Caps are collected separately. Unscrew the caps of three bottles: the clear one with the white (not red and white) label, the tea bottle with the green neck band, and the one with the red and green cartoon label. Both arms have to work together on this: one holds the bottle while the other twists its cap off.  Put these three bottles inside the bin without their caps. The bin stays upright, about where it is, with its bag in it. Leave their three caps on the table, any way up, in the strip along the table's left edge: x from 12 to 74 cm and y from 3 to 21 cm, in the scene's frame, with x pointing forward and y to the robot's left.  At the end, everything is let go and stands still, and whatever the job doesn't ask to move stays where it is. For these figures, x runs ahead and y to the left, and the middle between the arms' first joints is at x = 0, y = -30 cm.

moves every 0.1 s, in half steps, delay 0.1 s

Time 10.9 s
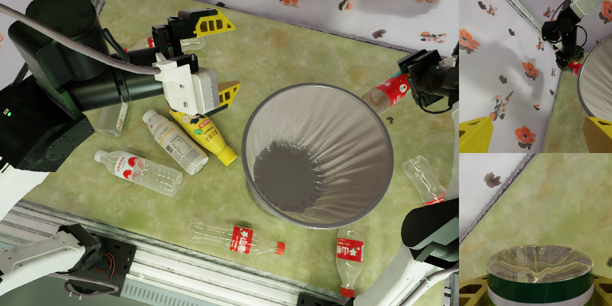C576 R608660340506584554554543428052 L504585304593518531510569429066

R456350542546520510490 L501504502
R456358537543516506490
R459360532541512505490
R456354529541516507490
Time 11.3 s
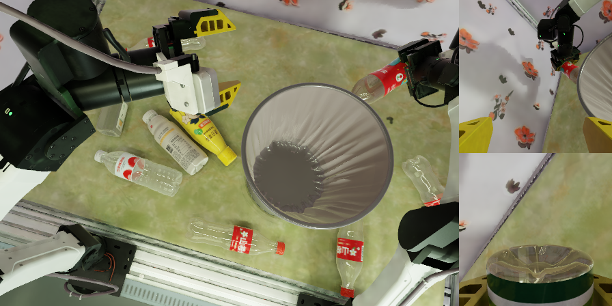C576 R604654343505580560545552427052 L504586304593518531510569428066

R452348528544520510490
R457358525539516506490
R455352523541516505490
R452348516541518505490
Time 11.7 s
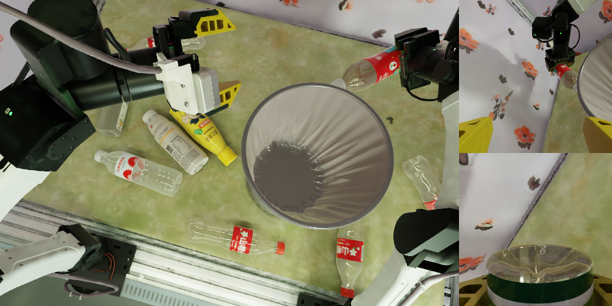C576 R597647346504575566536560429052 L504586304593518531510569428066

R446342507540522509490
R456354506537518504490
R453350503537518506490
R469368500532514503490
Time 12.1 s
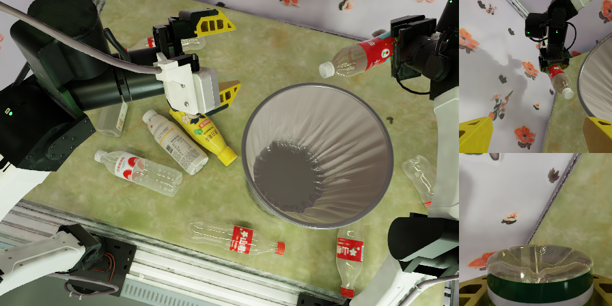C576 R590639348505571571527567431052 L504586304593518531510569428066

R461366486531514506490
R447358475531514508490
R434352465530512510490
R447372467527510507490
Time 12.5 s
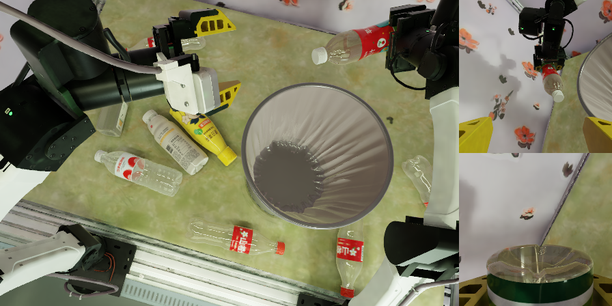C576 R584630349505566575520573434052 L504586304593518531510569428066

R469400471520508505490
R471414464516510506490
R460412453514508506490
R440396442517506510490
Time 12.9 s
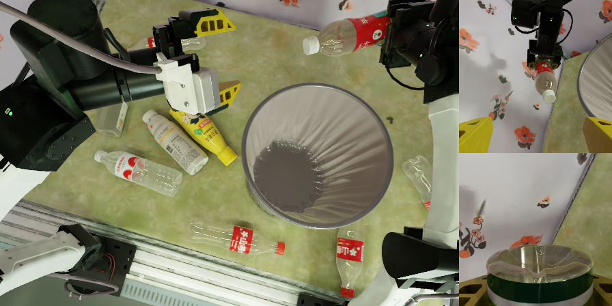C576 R577622346504563578515577437052 L504586304593518531510569428066

R445396447519504507490
R448396442521506507490
R452406439517506508490
R449414436515506508490
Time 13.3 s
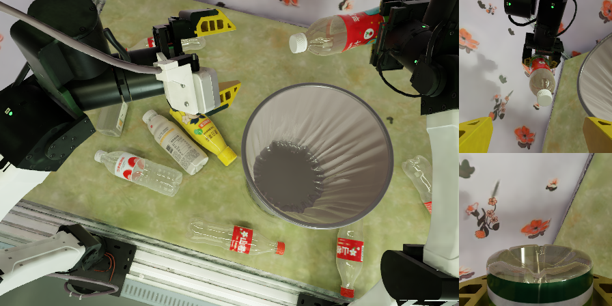C576 R569614340500560580511579440052 L504586304593518531510569428066

R453416445516504506490
R461422444514504506490
R471430450514506504490
R476436453514506504490
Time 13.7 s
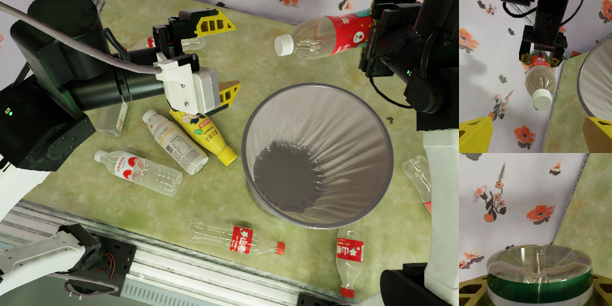C576 R561608335498559581507581441052 L504586304593518531510569428066

R477440455513504503490
R482440457513504503490
R485438461513504503490
R487440462513504503490
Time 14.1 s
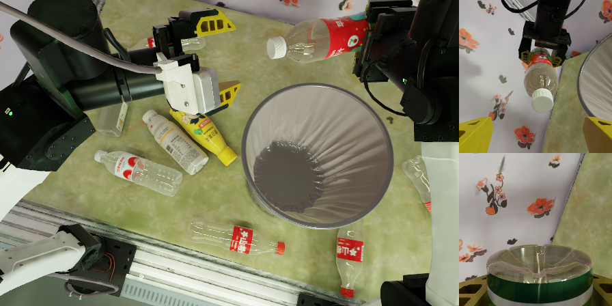C576 R557606332496559581505581442052 L504586304593518531510569428066

R488442464513504501490
R488440464515504500490
R488438464515504500490
R493440467516504499490
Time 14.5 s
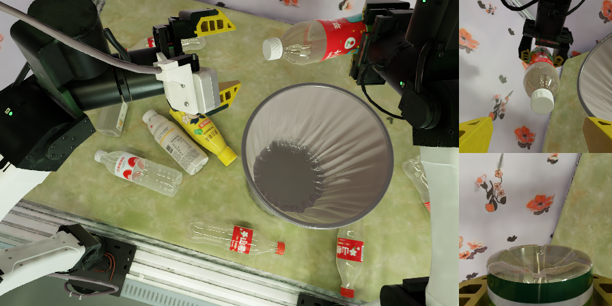C576 R555605330496559581504581441052 L504586304593518531510569428066

R496444470515504500490
R499448473515504500490
R499448475514504498490
R500448477514504498490
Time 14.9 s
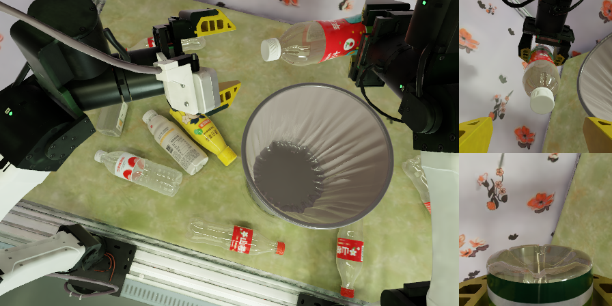C576 R555605329495559581503581441052 L504586304593518531510569428066

R500448477514504498490
R498452480514502498490
R500464485510502499490
R501482498506502500490
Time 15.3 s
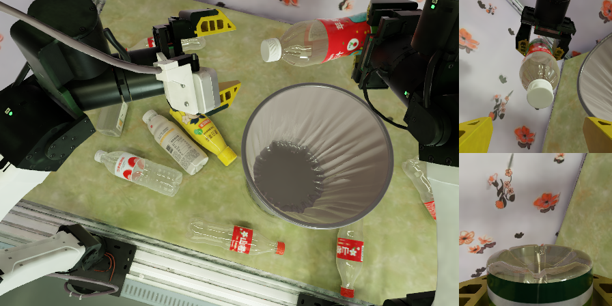C576 R555599326497555583503583445052 L504586304593518531510569428066

R500498506
R498504509
R496504509
R498504507
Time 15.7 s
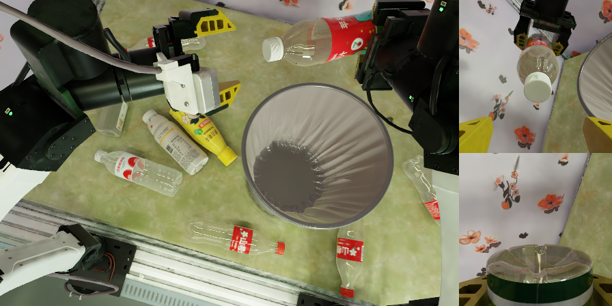C576 R555597325498554584502584446052 L504586304593518531510569428066

R498504507
R497504505
R499506504
R499506504
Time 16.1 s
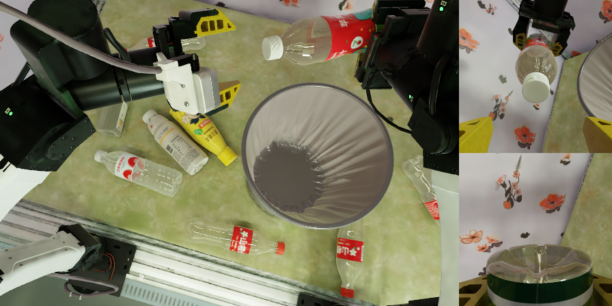C576 R555597325497553585502585447052 L504586304593518531510569428066

R499506504
R499506504
R499506504
R499506504
R499506504
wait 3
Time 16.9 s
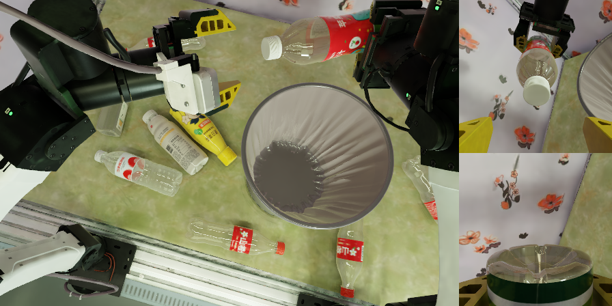C576 R555598326497554584502584446052 L504586304593518531510569428066

R499496498
R499496498 L519508509502502499500
L535512519502504499500
L538512523
L538500518507504494500
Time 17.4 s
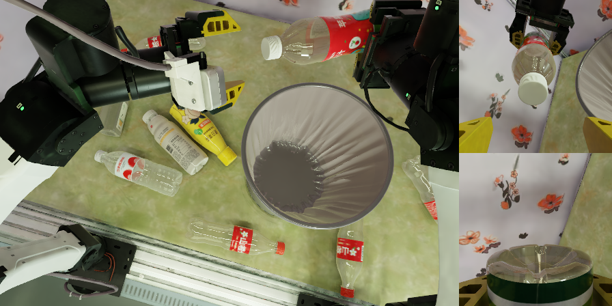C576 R555598326497554584502584446052 L505588306593520530509568427066

L532478512512504490500
L529466508513504488500
L527468509512504490500
L523466506512502490500
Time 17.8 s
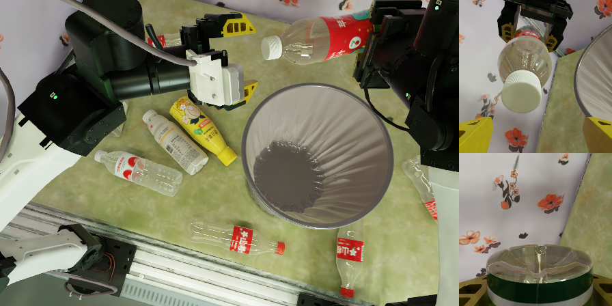C576 R555598326497554584502584446052 L511593309593522528507567426066

L519464503512502490500
L519462503512502490500
L520464505512500490500
L521466507510500491500
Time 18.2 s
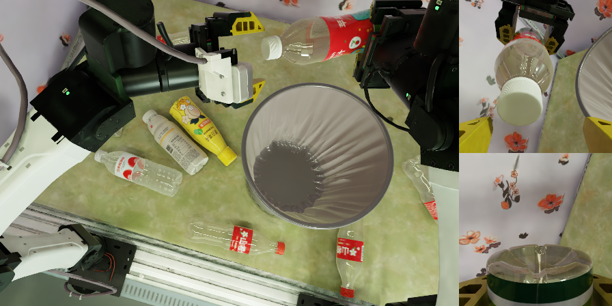C576 R555598326497554584502584446052 L514594310594521527506567426066

L516468504510500491500
L511464503510500491500
L506464500510500491500
L506464498510500491500
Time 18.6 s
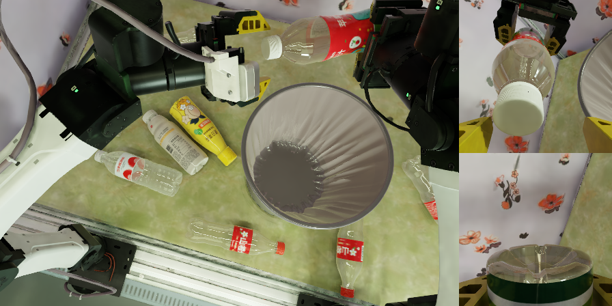C576 R555598326497554584502584446052 L516594310594521527506568427066

L506464498509500493500
L506466498509500493500
L504470499507500494500
L502486501505500496500
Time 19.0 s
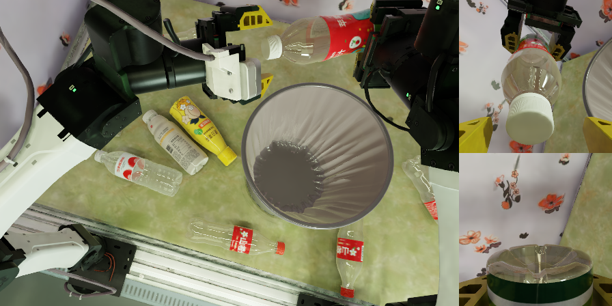C576 R555598326497554584502584446052 L516591310594518528508569428066

L501494502
hold
hold
hold
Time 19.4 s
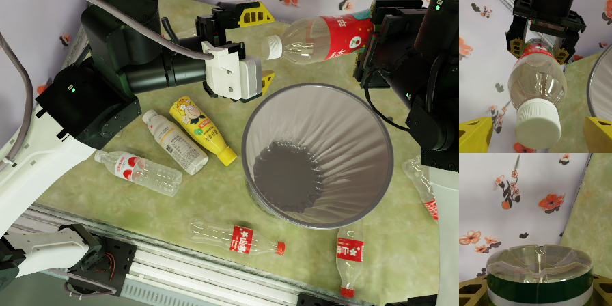C576 R555598326497554584502584446052 L516589310594517528509570429066

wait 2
L500502500500500500460
L500502500500500500460
L500502500500500500463
L500502500500500500481
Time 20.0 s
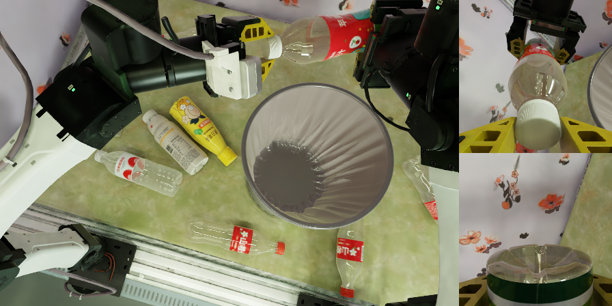C576 R555598326497554584502584447052 L516589310594517528509571430029

L500502500500500500482
L500502500500500500482
L500502500500500500482
L498502501454492486490
L498502499409486472490
L498502499370480460490
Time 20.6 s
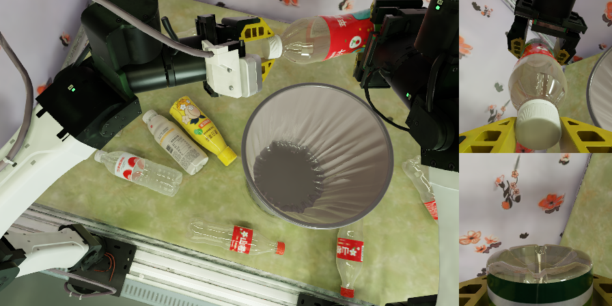C576 R555598326497554584502584447052 L516589310594517528511565425029

L496502499350476453490
L496502499339474452490
L496502499334474449490
L496500499334474449490
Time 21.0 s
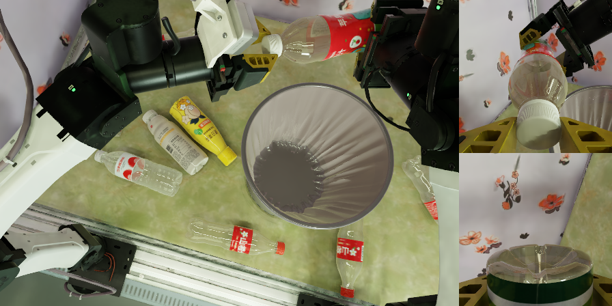C576 R555598326498553584502585447052 L517589310595516528528502404029

L495500497331474448490
L495500497331474448490
L493500498331474448490
L493502498331474448490
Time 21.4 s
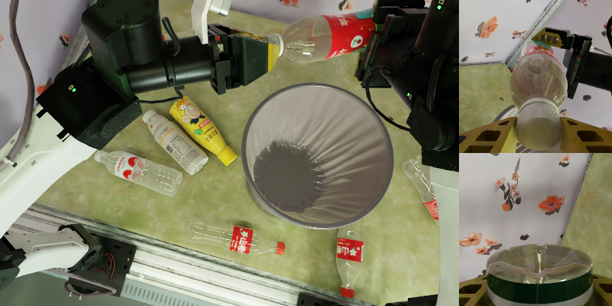C576 R556598326499553585502585447052 L517589311594516529531429437029

R494500500 L493502496331474448490
R491500498 L493502496331474448490
R491500498 L491502496332474450490
R489500499 L488502495377482462490
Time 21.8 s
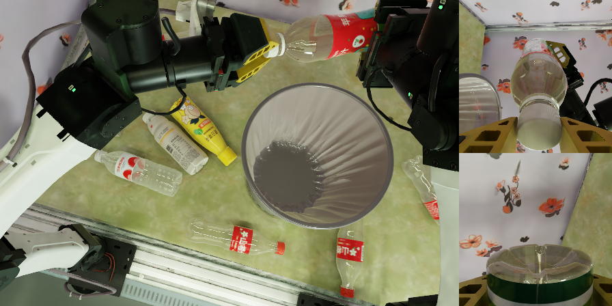C576 R556598326500553585502585447052 L516589311594516529513402511029

R491500498 L486502494421488477490
R491500498 L477502492457494487490
R491500498 L468502488476496494490
R492500500 L465500487484498496490
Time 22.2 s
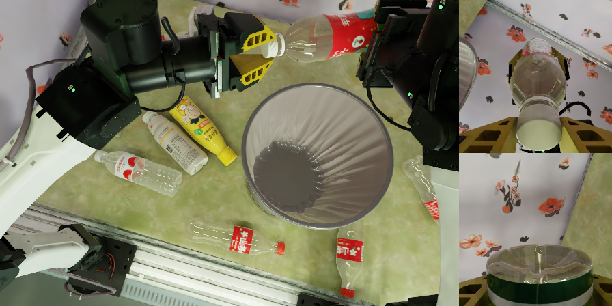C576 R556598326499554584502584447052 L516589311594516529500412548029

L464500489489500499490
L464502489491500498490
R506502500 L462504490492498500490
R511502501 L460504491492498500490
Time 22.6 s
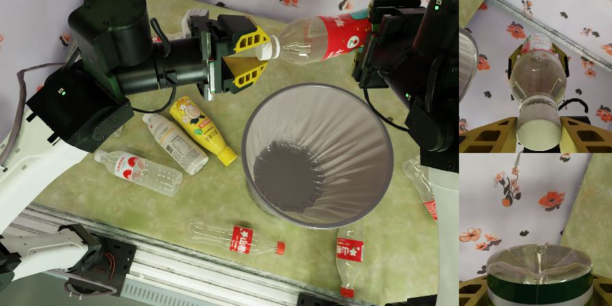C576 R554598326496553584503585447052 L514588309595515528499413550029

R513502501 L460502492492498500490
R513502501 L468504490492498502490
R513502503 L477506484492502502490
R513502501 L480506481492502502490
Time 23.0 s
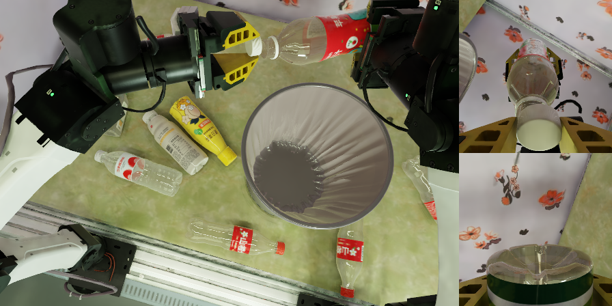C576 R553598326495553584503585447052 L511587311594515531498413549029

R511502501 L481508483492502502490
R509502502 L481508483492502502490
R506502500 L482508482492502502490
R506502500 L485506483492502500490
R506502500 L491504490494502500490
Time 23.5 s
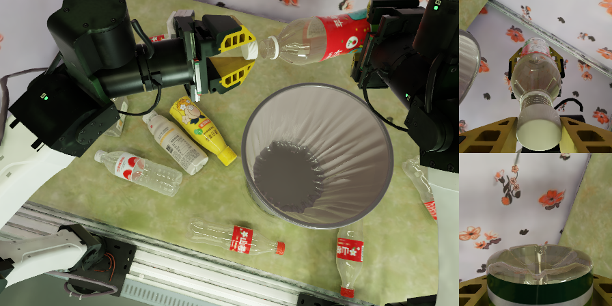C576 R553598326495553584503585447052 L509588309594516530498414550029

R506502500 L497506497
R506502500 L500506500
R504502501 L501506502
R504502501 L501504502
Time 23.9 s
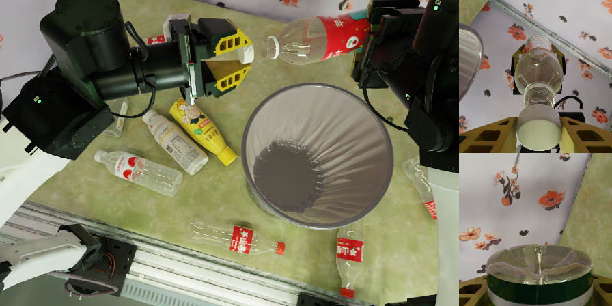C576 R554598326496553584503585447052 L508588308594516529498415552029

hold
hold
hold
L473496493
L444494485501500502490
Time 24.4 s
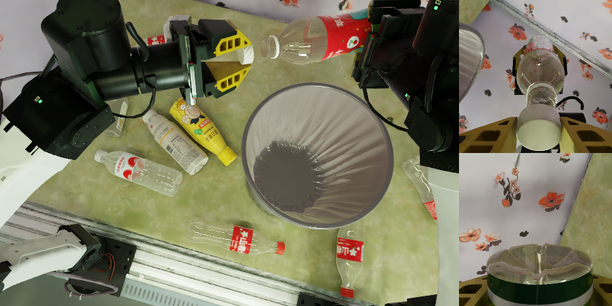C576 R554598326497553584503585447052 L508588308594517529499415553029

L448492484
R502504493498500494490 L444504478502502508490
R502506485497498490490 L446528478501502516490
R502506477496498485490 L433556484497500526490
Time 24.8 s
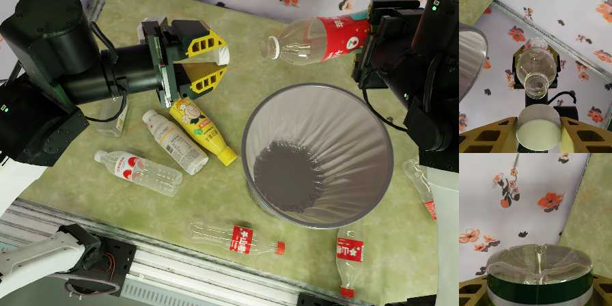C576 R554599326497554584503584446052 L499588307593518531498416554029

R500494477499496488490 L453546486500502521490
R500490469498496484490 L454552486500504523490
R497494461496494480490 L452560484499504527490
R497504453491494476490 L440570486499502532490
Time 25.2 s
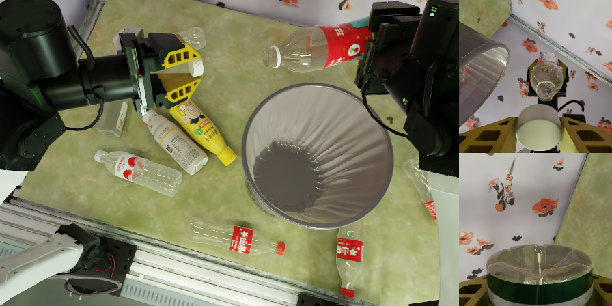C576 R556600324501556583508583444052 L490594306591527532505417556029

R492502463492494479490 L454554486501502525490
R490504463492494477490 L455556481499504525490
R491508461491494476490 L451562483499504527490
R493512452490492472490 L440572486499502532490
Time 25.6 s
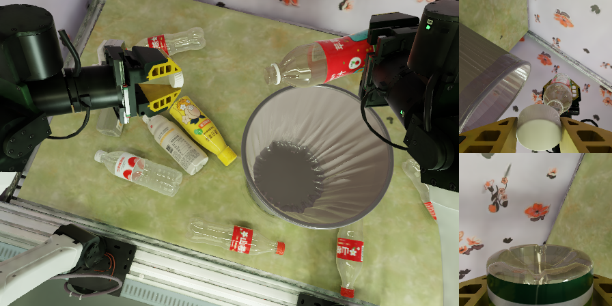C576 R556601319506559581516579441052 L481602306586539534513420558029

R493506460492494477490 L454558486499504525490
R495504460492494477490 L454558484497506528490
R495506460491494476490 L450562485498504530490
R495514454488492472490 L438572486497504532490
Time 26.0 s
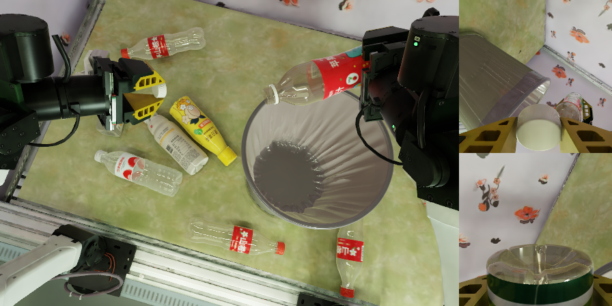C576 R557602314510561579525575439052 L473611305580549534522423560029

R495510462490494478490 L453558486497504526490
R496510464491494476490 L451560487497504528490
R498514463489494474490 L446564486497504532490
R496520455486494473490 L432576488496500537490
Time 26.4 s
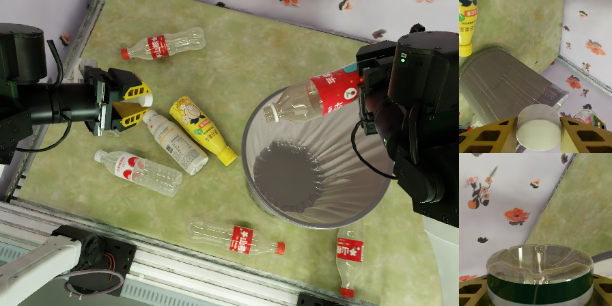C576 R557604309515563576534569436052 L465618305574558533529428562029

R496512464490494478490 L447560488496502530490
R498516463489494476490 L444562487496502530490
R498520463489494474490 L440562488495504533490
R497528459486494473490 L428574487494502537490
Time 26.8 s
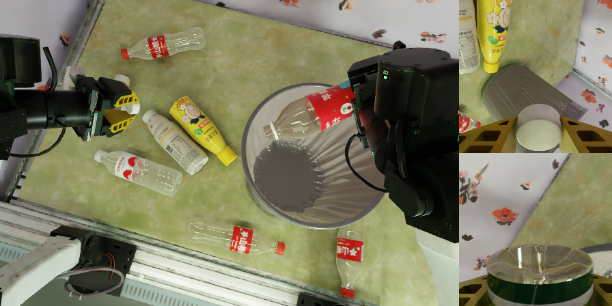C576 R557607305520565573542562434052 L457626304566567533537433565029

R495520468490496478490 L445560489494504531490
R498524469489496476490 L442564487492504531490
R498530471489496474490 L438566486491506534490
R495540468486494473490 L426576488488504537490
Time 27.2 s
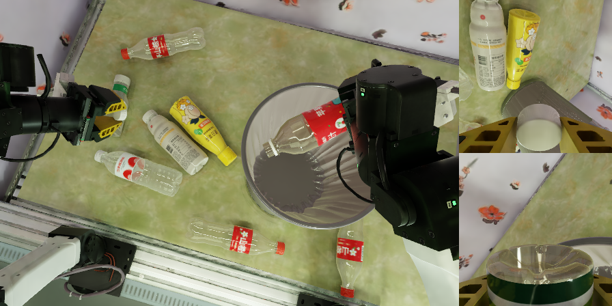C576 R556612301526566570549554431052 L449634304557575533543438566029

R495526476490496478490 L442562487488506530490
R495532481490496478490 L440564488486506531490
R495540483490496478490 L435570485486506533490
R493558483487496475490 L423580484484504538490
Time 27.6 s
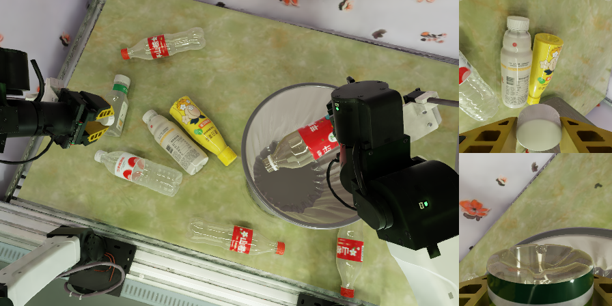C576 R556619297531569566555544428052 L440641304547582532549445568029

R491540490493496481490 L439566484484506532490
R493536498495498483490 L440562486484506532490
R494542502495498483490 L434564486484508532490
R494558502493498481490 L421574485483506534490
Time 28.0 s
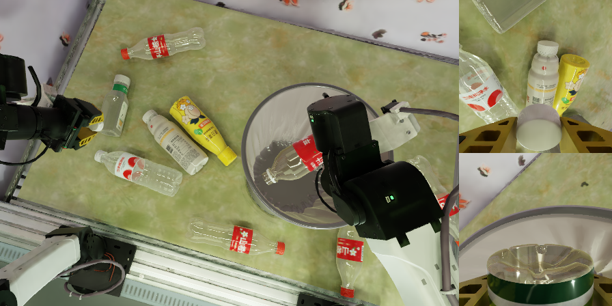C576 R556628295537570561559533426052 L431649303536588529555454570029

R492546502494498485490 L438560486485506529490
R491548505494498485490 L438558488488508530490
R490556509494498485490 L433560492488508532490
R490576507489496482490 L419570494487506535490
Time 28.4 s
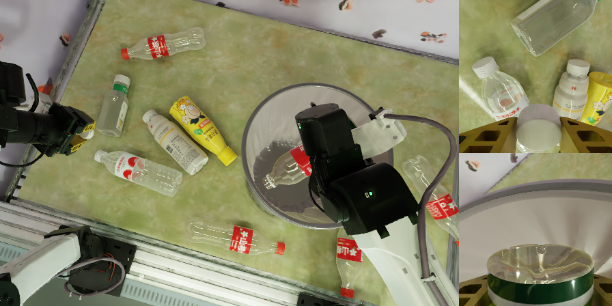C576 R556635294541570559560528425052 L422657302526593524559464572029

R490564507489496484490 L436558495487506529490
R488562510489496484490 L436558495487508529490
R488564510489498484490 L434560494488508530490
R490578507487498483490 L424574490486506533490
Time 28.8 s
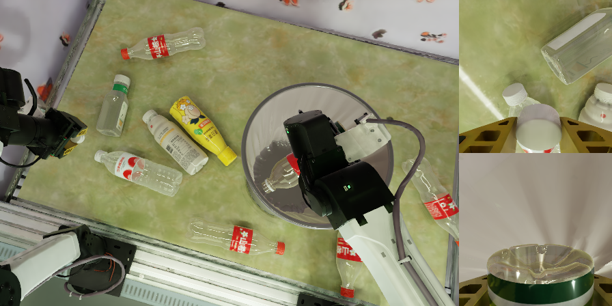C576 R556644295544571556562522424052 L413665301516596521562474574029

R491566505487498485490 L439558490487506527490
R493560504490498486490 L445562495489508526490
R493554504492498488490 L448564498490508524490
R494560502490496486490 L448572492488506524490
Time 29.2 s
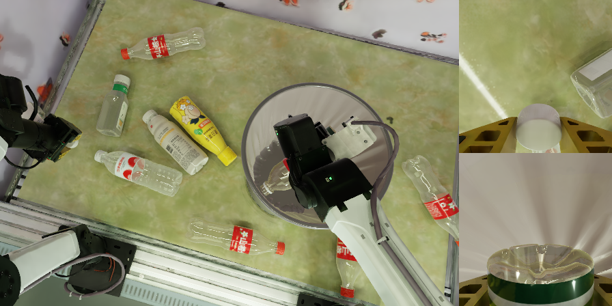C576 R556652295546571553562516423052 L406672301507598518564481574029

R494558502490496486490 L454562492488506522490
R494548502490496488490 L466552497492506517490
R492540502493496490490 L475544499494506514490
R494536500493496490490 L482542495493506510490
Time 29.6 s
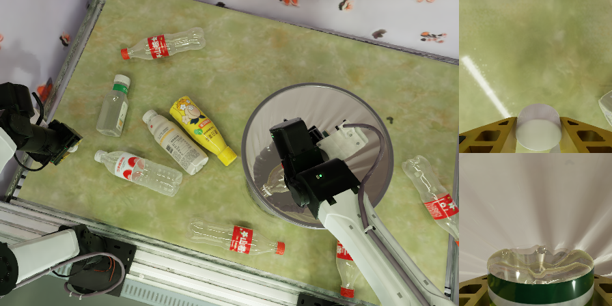C576 R556659295548572551563512423052 L401682300501599516566488574029

R495536497490498488490 L486538494492506508490
R495532497490498488490 L488536493492506508490
R495532497490498488490 L489534491492504508490
R495528495493498490490 L488532489490504507490
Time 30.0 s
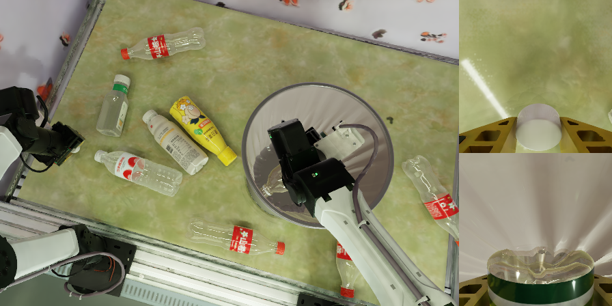C576 R556662296549572550563510423052 L401686301500599517566488574029

R495530495493498490490 L488532489490504507490
R496530495493498490490 L488530489490504507490
R496526495491498490490 L490524486490504507490
R496522495493498491490 L490520486490504507490
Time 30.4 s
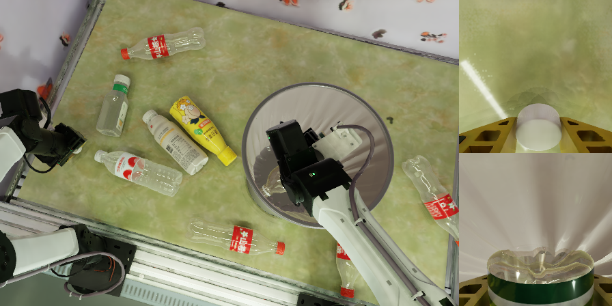C576 R556664296549571550563510423052 L401689301500599517566487574029

R496520495493498491490 L490516486490504507490
R496520495493498491490 L491516484489504505490
R496518495493498491490 L491516482487504506490
R496516495493498491490 L493516481487504506490
